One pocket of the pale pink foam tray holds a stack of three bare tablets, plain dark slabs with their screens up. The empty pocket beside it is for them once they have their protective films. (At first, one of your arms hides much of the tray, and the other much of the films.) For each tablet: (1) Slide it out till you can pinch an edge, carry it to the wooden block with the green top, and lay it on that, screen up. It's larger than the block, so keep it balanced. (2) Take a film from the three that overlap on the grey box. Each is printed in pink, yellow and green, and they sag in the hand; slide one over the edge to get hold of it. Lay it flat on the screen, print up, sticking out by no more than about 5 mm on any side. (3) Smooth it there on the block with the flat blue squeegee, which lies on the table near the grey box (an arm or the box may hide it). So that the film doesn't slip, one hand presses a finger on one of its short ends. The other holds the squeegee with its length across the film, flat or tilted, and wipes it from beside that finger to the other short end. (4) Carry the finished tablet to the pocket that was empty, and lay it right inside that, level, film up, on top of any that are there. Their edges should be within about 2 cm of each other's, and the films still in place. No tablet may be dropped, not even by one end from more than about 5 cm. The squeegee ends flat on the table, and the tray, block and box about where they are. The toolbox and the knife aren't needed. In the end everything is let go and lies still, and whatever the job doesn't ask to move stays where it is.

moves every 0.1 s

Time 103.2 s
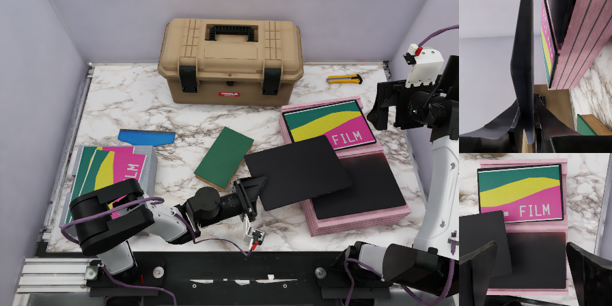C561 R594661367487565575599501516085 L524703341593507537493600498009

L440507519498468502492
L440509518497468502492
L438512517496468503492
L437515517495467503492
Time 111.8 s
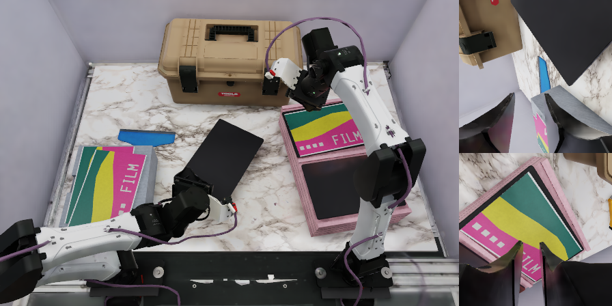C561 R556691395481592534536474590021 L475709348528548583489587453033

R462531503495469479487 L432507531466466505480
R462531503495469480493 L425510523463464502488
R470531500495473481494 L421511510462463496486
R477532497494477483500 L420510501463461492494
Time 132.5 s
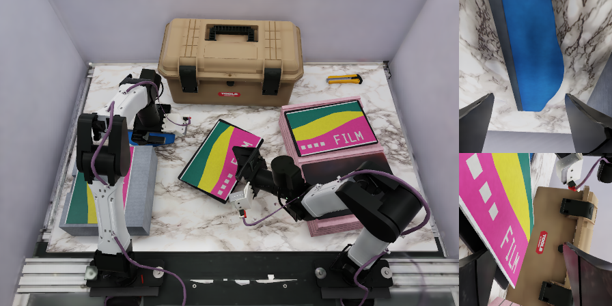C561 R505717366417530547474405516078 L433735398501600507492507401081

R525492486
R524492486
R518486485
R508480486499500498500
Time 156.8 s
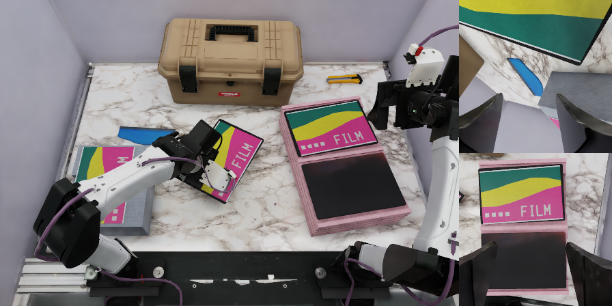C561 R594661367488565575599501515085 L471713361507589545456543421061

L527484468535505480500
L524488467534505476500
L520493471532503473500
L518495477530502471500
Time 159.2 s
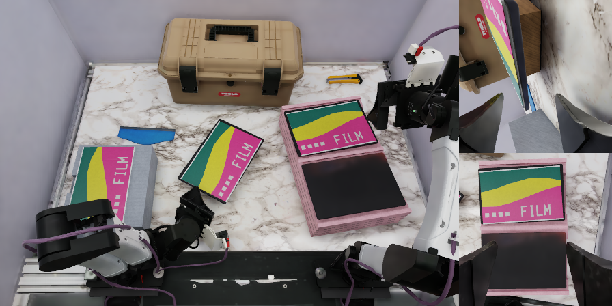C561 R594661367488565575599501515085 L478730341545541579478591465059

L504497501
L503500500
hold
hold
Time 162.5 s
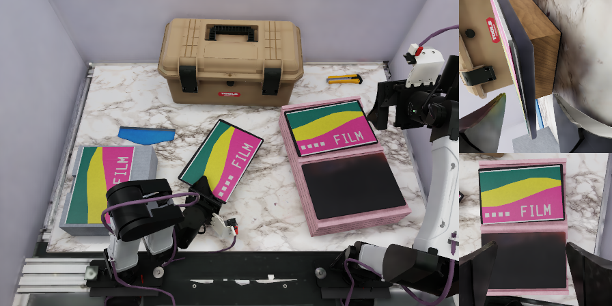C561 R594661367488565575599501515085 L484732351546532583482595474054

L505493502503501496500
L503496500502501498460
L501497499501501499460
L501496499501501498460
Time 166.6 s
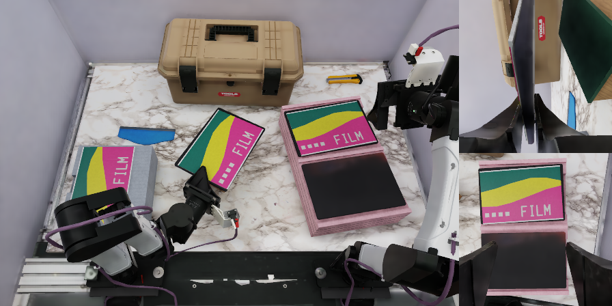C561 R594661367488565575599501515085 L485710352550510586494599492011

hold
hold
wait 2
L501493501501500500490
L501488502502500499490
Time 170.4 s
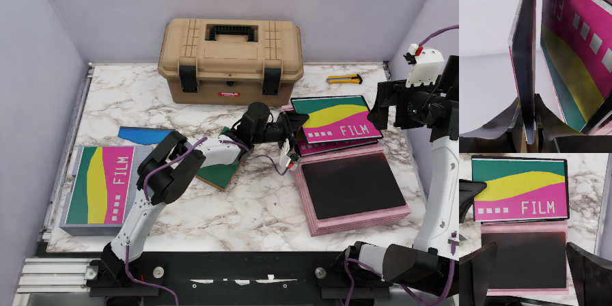C561 R594661367488565575599501515085 L558704390598515515486599496011

L500497500
hold
L501500498
hold
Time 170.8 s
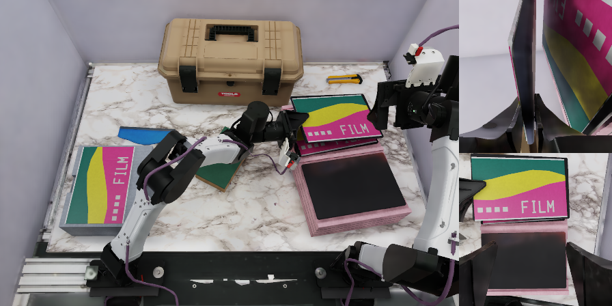C561 R594661367488565575599501515085 L558704390598514515486599497011

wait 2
L500503498
L499506497500501499490
L499509497
L499514497
L498516498
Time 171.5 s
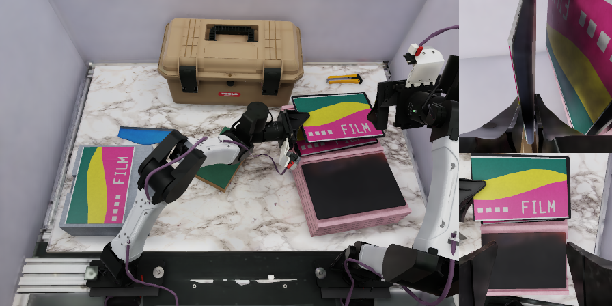C561 R594661367488565575599501515085 L558703390598512514488599499011

L498518498
L497519498
L497517498
L497515498498500501508
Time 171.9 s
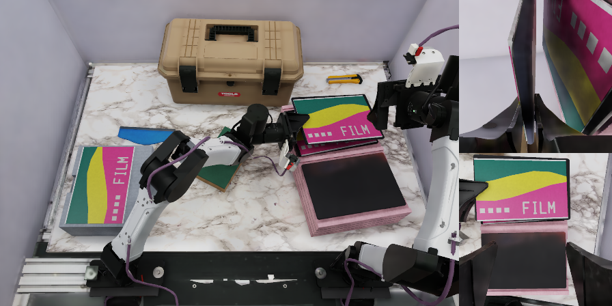C561 R594661367488565575599501515085 L559706390598512514488599499011

L496513497
L496513497498499502514
L495514497497499503500
L495517498496499508509
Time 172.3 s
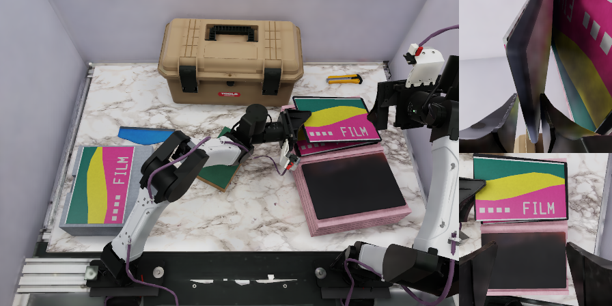C561 R594661367488565575599501515085 L559702390599507514492600504024

L494527498492499514500
L494530498490498519508
L493530498489498523508
L493523498489498523513
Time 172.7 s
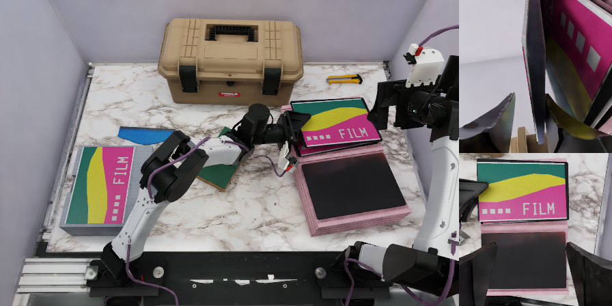C561 R594661367488565575599501515085 L559707390598515513485599503032

L493515497491498522507
L492511496492498518506
L492514494491498516500
L490519495491497514500
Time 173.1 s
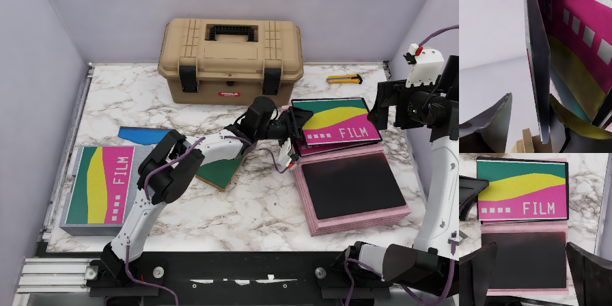C561 R594661367488565575599501515085 L559706391596524513476597503039

L490521494490497513500
L491518494491497511500
L492516494491497510500
L492514495492497509500
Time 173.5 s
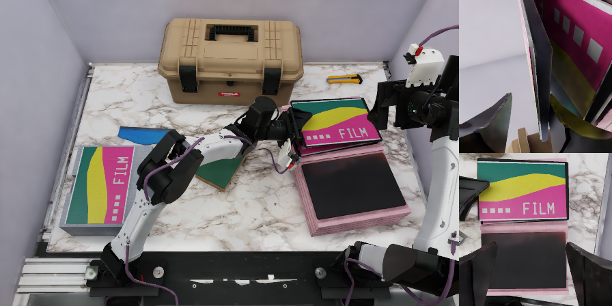C561 R594661367488565575599501515085 L559707391595528514472596501040

L492514495492498508500
L493517496492499508500
L495520495492500507500
L496521496493500506500
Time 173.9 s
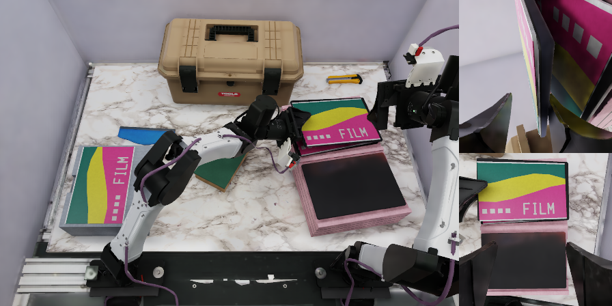C561 R594661367488565575599501515085 L557707390594532515468595498040

L497516497495500504500
L499511498497500502500
L500507499
L500505499
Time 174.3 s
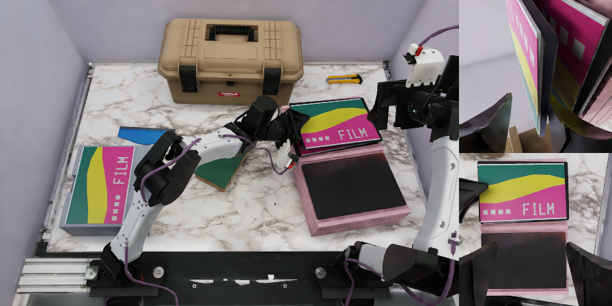C561 R594661367488565575599501515085 L557709389593535514465594495040

L500504500
L500505499
L500504500
L500504500
L501504499
L501504499
L500504500
L500504500
L500504500
L501504499
L500504500
L500503500
R505506501498501501500 L497504499
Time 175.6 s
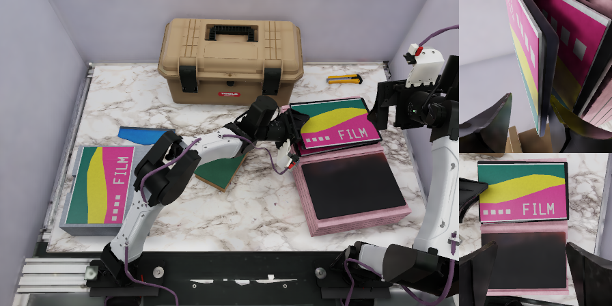C561 R594661367488565575599501515085 L557709389593535514466594495040

R510513501497502502500 L494504498
R521530499493506504484 L485504497
R533547498489509506484 L476502496
R539559494486511508474 L467495496500501501500
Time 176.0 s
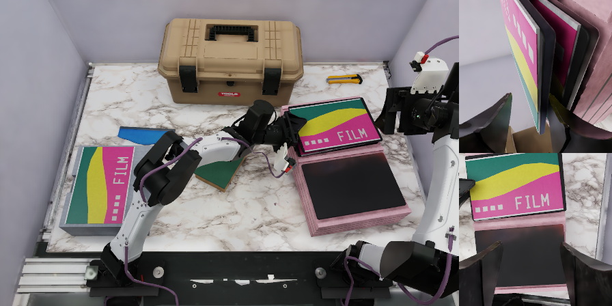C561 R600669365491570571600505507068 L555712388593534513466594496040

R541562492486511509485 L459489496
R538562487488511510476 L463491482
R536560483489511510486 L471493467
R531558479491511511478 L488503444500500499500
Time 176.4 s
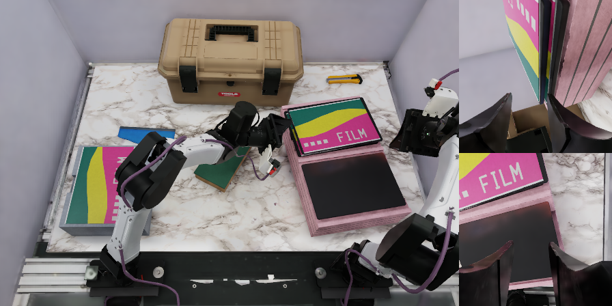C561 R613689359494579561598516490042 L544709384593533515467594496040

R527556478492510511487 L501512431500500497500
R518554483495507509487 L509517425500499495506
R511552489497504507495 L510517427499497493506
R504540498500500504500 L506510439500494492507
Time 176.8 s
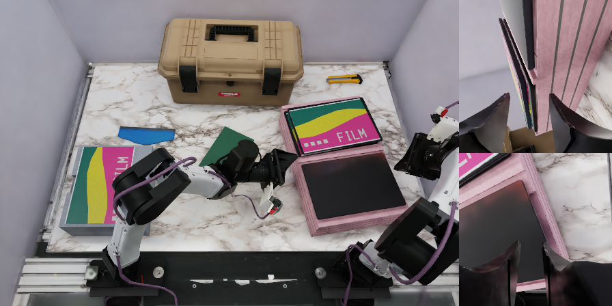C561 R618704352492583555595523479028 L546716361595531510469595498045

R502530503 L504503448501493491500
R503516505 L503498460501492491500
R502508504 L502498467501492492500
R501504502 L500501479500493495500
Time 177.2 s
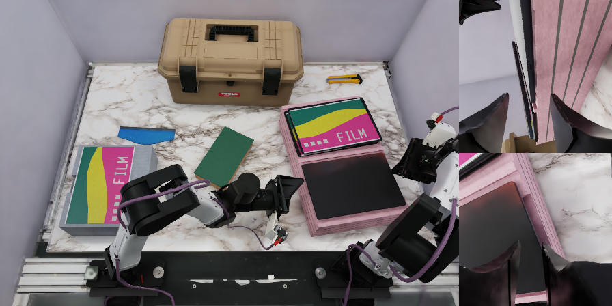C561 R619711353492582556595523480028 L550716341597520510480598500047

R499504500 L498507486498493498500
R498504499 L496512496497494501500
R498505498 L494517501497494503500
R498505498 L493520504496495505500
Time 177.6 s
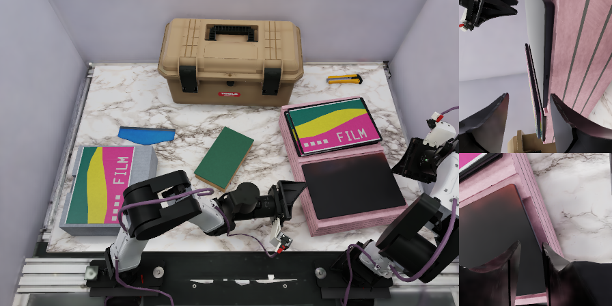C561 R619711353492582557595523480028 L551713338598513513486599502047

R498504498 L493523503496496506500
R499502499 L493525502496496507500
L494525502496497508500
L494523501496497507500
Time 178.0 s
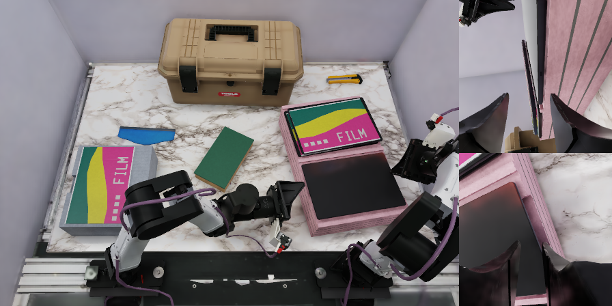C561 R619712353490582556595524481028 L550715338598515515485599500047

L496516501497498506500
L497511500498499504500
L499507500498500503500
L500503499
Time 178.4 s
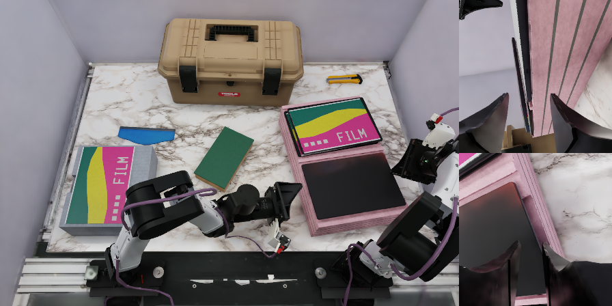C561 R619712353490582556595525481028 L549719339597520516481598497047

hold
hold
L501497500
L501496500
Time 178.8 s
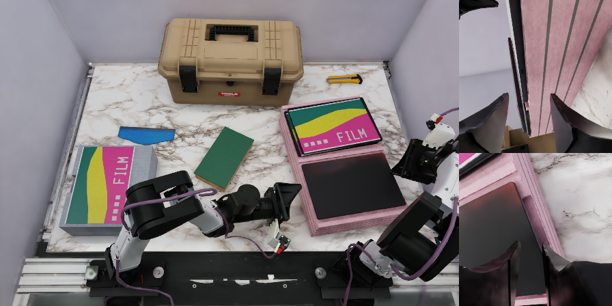C561 R619712353490582556595525481028 L548720339596521516479598496047

L501496500
L502496499
L501496500
L501496500
L501497501
L501497500
L501497500
L501497500
L501497500
L501497500
L501497500
L501497500
R500503500 L501497500
R500507500 L501497500
R500510500 L501497500
R500513500 L501497500
R501515501 L501498500
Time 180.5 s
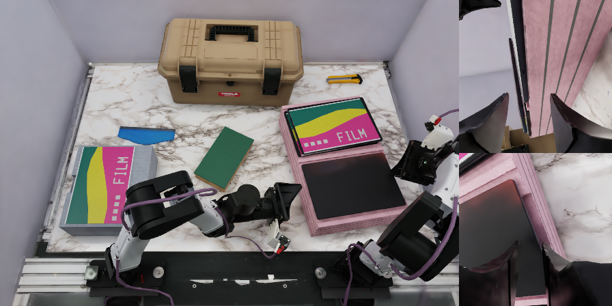C561 R618713353489582556595525480028 L548719339597521516480598497047

R501514501 L501498500
R502513502 L501498500
R502513502
R502513502
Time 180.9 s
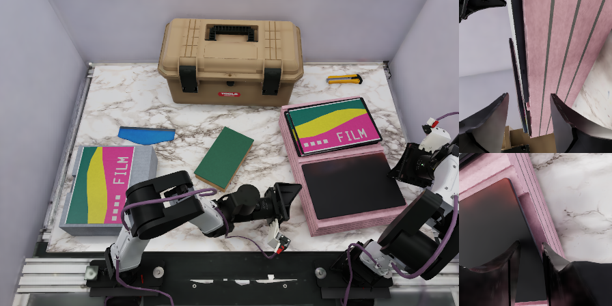C561 R618716353489583555595525480028 L548719339597521516480598497047

R502514502
R502511502
R502508502
R493507500
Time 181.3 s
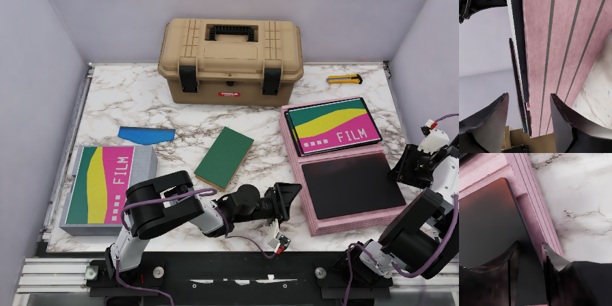C561 R618718352489583555595526480028 L548719339597520516480598497047

R484506498
R476506496
R469507494
R465507492
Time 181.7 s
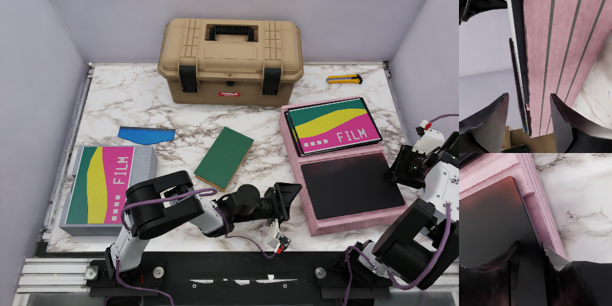C561 R615717353494581558596521482027 L548719339597520516480598497047

R462507489497502504500
R466507489497502506500
R467507488496502507500
R470507488496502507500
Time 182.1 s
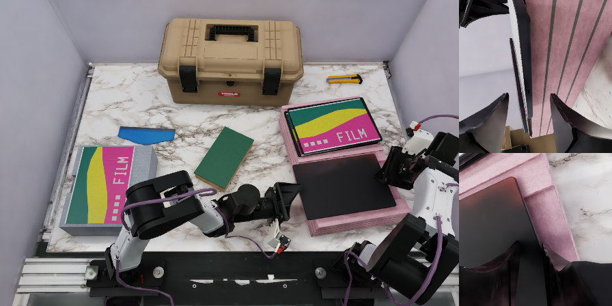C561 R610717352494581559596520482027 L549719339597520516480598497047

R470507488496502506500
R472507489497501506500
R475507489496502506500
R477507490496502506500
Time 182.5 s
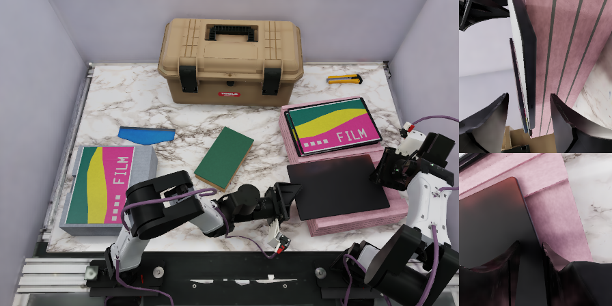C561 R605717351495581559596520481027 L549719339597520516480598497047

R477507490496501506500
R476507489497501506500
R477507489497501506500
R479507489497501506500
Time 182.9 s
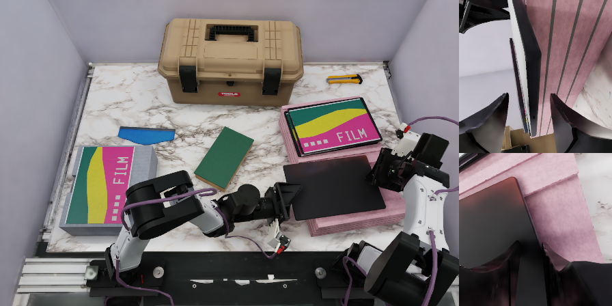C561 R603717351495581559596520481027 L549719339597520516480598497047

R481507490497501506500
R484507491497500506500
R485507492497500506500
R485507492497500505500
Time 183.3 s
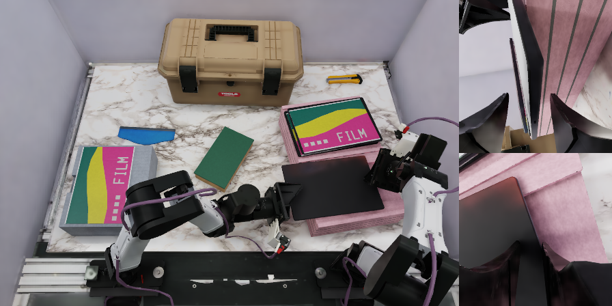C561 R602717350495581559596520480027 L549719339597520516480598497047

R485507492497500505500
R485507492497500505500
R486507492497500505500
R489506493496500505500
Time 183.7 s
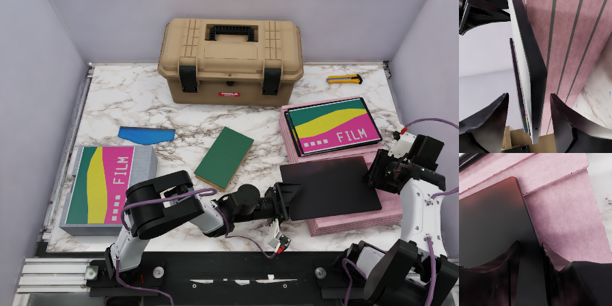C561 R600717350495581559596521480027 L549719339597520516480598497047

R492506494496500505500
R493506494496499504500
R494505495497499504500
R494505496497499504500
R502493498497499503500
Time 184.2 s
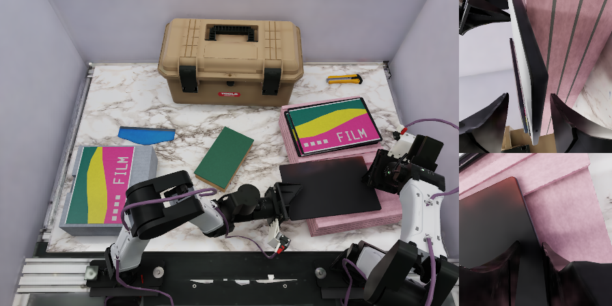C561 R600717350495581559595522479027 L549719339597520516480598497047

R511480500497499503500
R511479501497499503500
R510466505501497500505 L498500503501501500500
R510454510506496495505 L496501505501503500500
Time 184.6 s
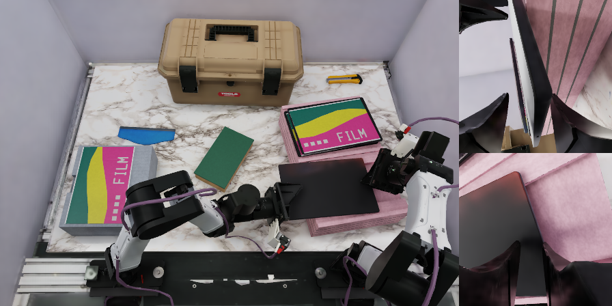C561 R598714347487584552593529477030 L549719339597520516480598497047

R511443514508495492500 L494501506501504500500
R514451515509496490500 L495501506501504500500
R512452517510494488515 L495501505501503500483
R508455519511491487515 L497501501501503500483
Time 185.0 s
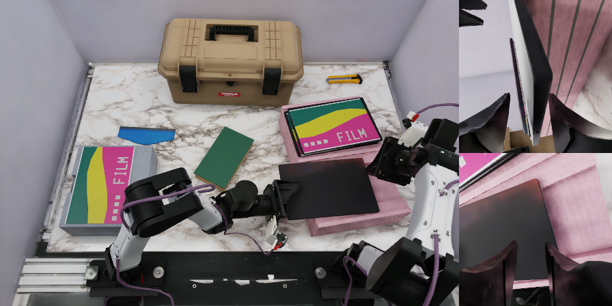C561 R597703349485582555594529481040 L548719340597520513480598497038

R507447523514489485512 L498501499501502500486
R511452524514491485500 L498501500
R511452524514492485516 L497501501
R510452525514492484516 L497502501
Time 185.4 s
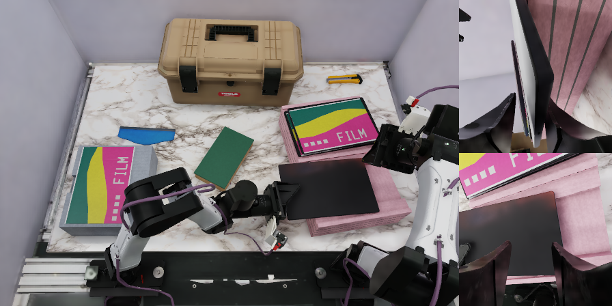C561 R595692353484579559596526491056 L548719340597519512481598498031

R509445528515490483512 L497502501
R512452526515492484500 L497503501
R513451525515493483516 L498504500
R512452524515493483515 L498505499
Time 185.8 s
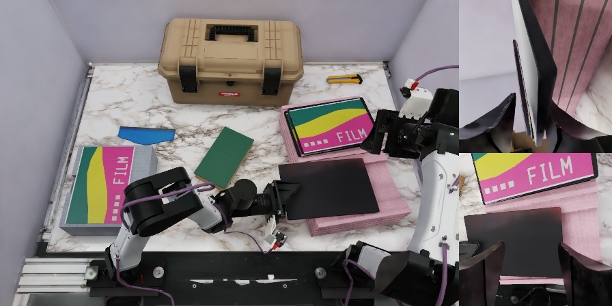C561 R592681357483575564598521502071 L548718340598519512481598499031

R510444527516492482511 L498505499
R513450525515494483500 L498505499
R514451525515495483509 L498505499
R514453524515495483509 L499504499
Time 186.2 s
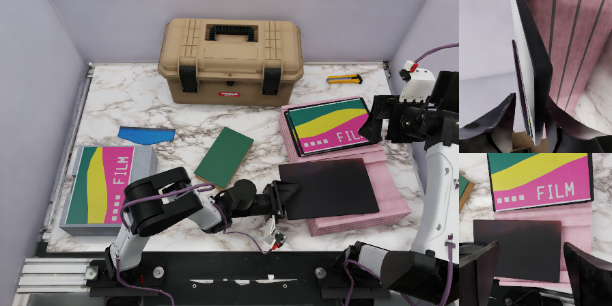C561 R590670362481570568598515512082 L548719340597519512481598498031

R515460521513496485507 L499503500
R517468518512498486500 L500502500
R519478513510501488500
R518482512509501488500 L500502500500500500470
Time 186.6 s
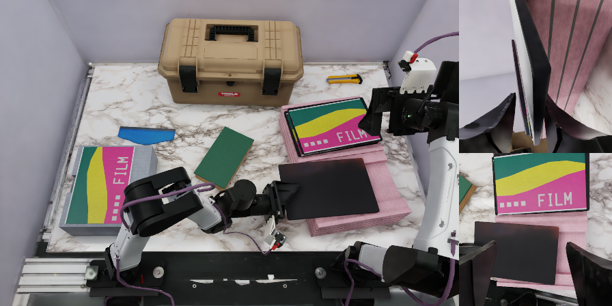C561 R589665363480569570598512516085 L547719340597519512481598498026

R518481513510502489500 L500502500500500500470
R519481514510502489500 L500501500500500500479
R517482513509502490500 L500507499498500502488
R514484512509501492500 L500509499498500503489
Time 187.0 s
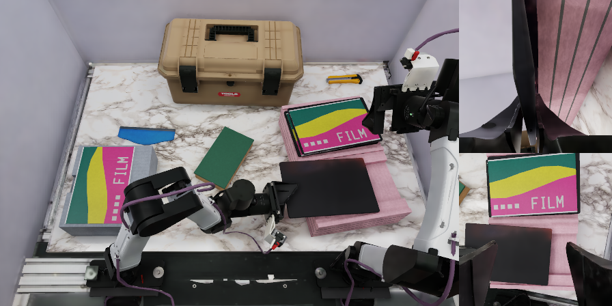C561 R591663365485567572599505516085 L548717340598516512484599500012

R509489510506501495500 L500509499498500503489
R506495507504501497500 L499498499498500500490
R503497503 L498490499499500497490
L498483499499500495490
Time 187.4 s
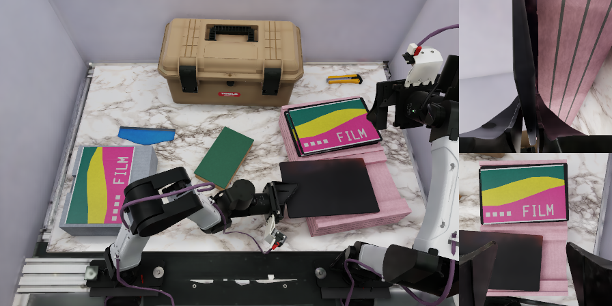C561 R593661367488565575599500516085 L548717340598516512484599500012

L498483499499500495490
R499501499 L497479499500500494490
R499502498 L497477499501500493490
R499501498 L496478499501500493491
